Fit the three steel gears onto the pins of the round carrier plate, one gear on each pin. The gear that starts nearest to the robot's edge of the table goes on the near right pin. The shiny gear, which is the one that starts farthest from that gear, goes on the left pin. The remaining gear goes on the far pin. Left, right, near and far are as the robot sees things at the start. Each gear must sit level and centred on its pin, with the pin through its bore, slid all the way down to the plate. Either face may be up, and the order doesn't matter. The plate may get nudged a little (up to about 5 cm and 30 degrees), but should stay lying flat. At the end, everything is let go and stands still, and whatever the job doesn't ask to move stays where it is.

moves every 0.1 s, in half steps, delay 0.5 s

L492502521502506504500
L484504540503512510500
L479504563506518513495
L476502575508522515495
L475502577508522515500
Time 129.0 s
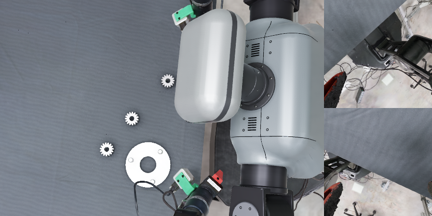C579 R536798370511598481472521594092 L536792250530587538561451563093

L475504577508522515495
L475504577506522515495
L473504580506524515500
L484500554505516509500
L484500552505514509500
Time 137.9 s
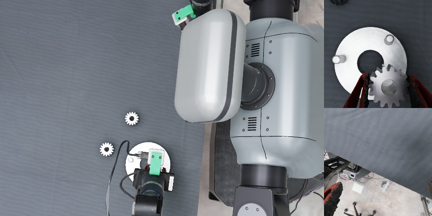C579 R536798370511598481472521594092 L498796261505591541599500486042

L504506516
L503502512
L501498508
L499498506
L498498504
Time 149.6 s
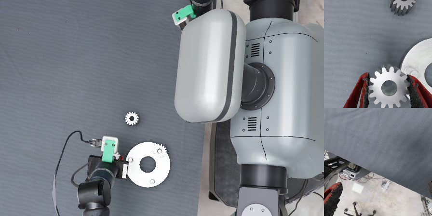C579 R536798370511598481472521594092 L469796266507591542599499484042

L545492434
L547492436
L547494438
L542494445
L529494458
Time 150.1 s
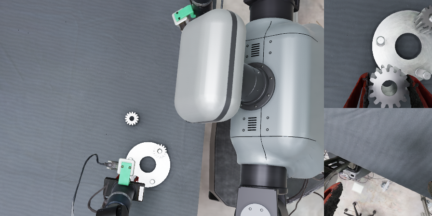C579 R536798370511598481472521594092 L480795251507591542599499484042

L521504492
L516512516
L515512528
L515508528
L510506521
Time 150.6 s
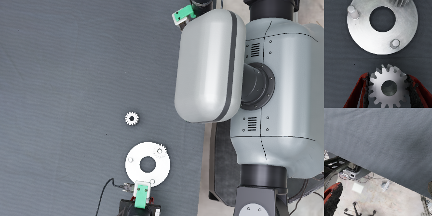C579 R536798370511598481472521594092 L490794237507591541599500485042

L510506517
L508506517
L508504517
L510504517
L508502513
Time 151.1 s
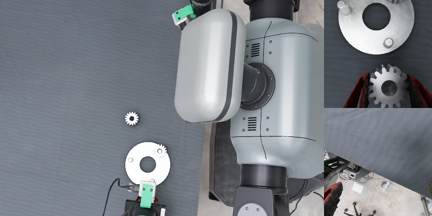C579 R536798370511598481472521594092 L492797240506591541599499486042

L507500509
L503498506
L502496504
L502496504
L502496504
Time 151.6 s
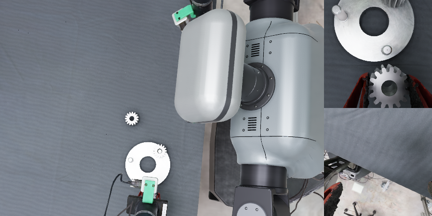C579 R536798370511598481472521594092 L493799243506591541599499486042

L500496502
hold
hold
hold
hold
L501500506
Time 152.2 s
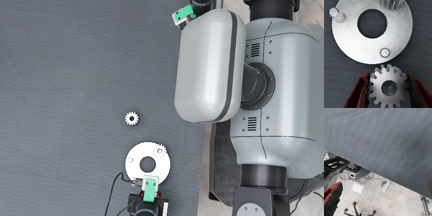C579 R536798370511598481472521594092 L494799243507591541599499485042

L503502512
L504504516
L504504516
L504506516
L504506516
L506506517
L506504515
L504504516
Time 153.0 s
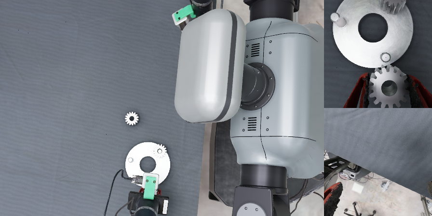C579 R536798370511598481472521594092 L494799245506591541599499486042

L504504516
L503504512
L505506511
L503508512
L503506512
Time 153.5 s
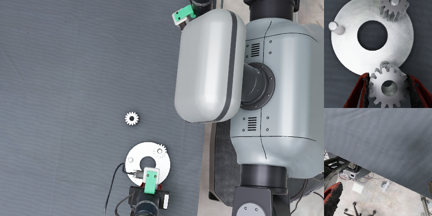C579 R536798370511598481472521594092 L494800249506591541599499486042

L503510506
L502514502
L500512500
L496512498
L490512497
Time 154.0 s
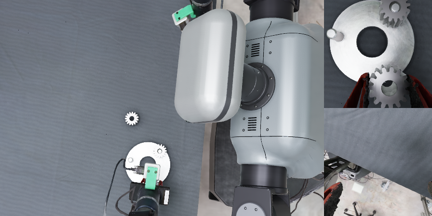C579 R536798370511598481472521594092 L495801252507591542599499485042

L490514497
L489518495
L496520496
L500518500
L502518500
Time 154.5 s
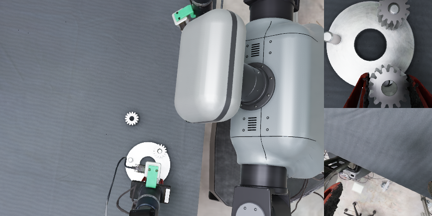C579 R536798370511598481472521594092 L495802252507590542599499485042

L502518502
L502518502
L502518502
L502518502
L502512500
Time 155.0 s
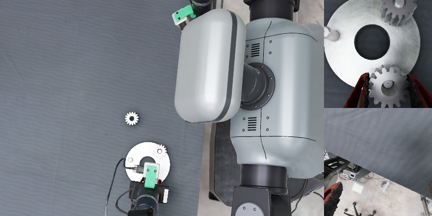C579 R536798370511598481472521594092 L494806252507591542599499485042

L500506500
L500506500
L500506500
L500506500
L500506500
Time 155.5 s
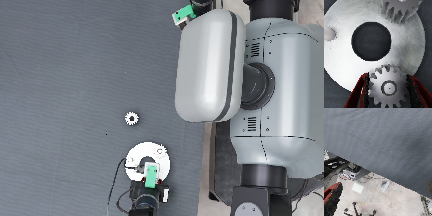C579 R536798370511598481472521594092 L494809252506591541599500485042

L500506500
L500506500
L502506500500498500524
L500506500500498500524
L502506500500500500520
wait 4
L500476496
L499452494
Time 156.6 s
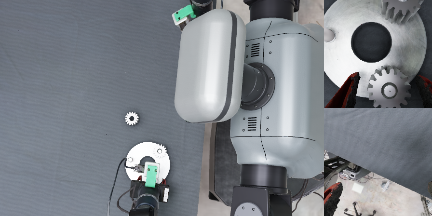C579 R536798370511598481472521594092 L494809252506591542599500485064

L489442523
L479446545
L476468569
L477486581
L479498579
L477500577
L475498579
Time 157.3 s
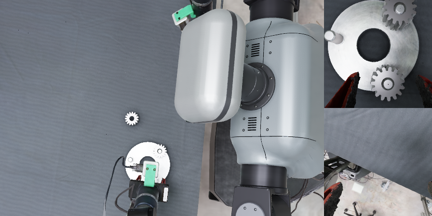C579 R536798370511598481472521594092 L493801255506591541599499488064

L477498577
L477500577
L477500577
L478500573
L486498550
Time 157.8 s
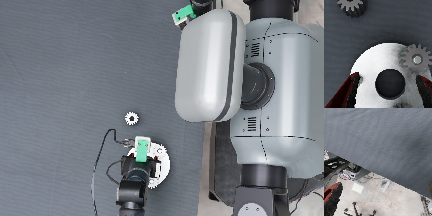C579 R536798370511598481472521594092 L488800273507590542599499487064

L488498538
L488498536
L488500534
L491498529
L495498525
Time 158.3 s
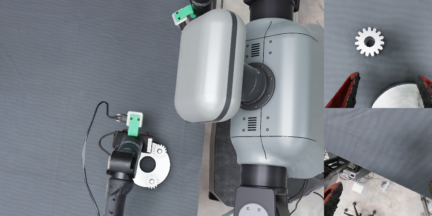C579 R536798370511598481472521594092 L483801289507590543599500485064

L492498519
L494498517
L494498515
L494498515
L494498515
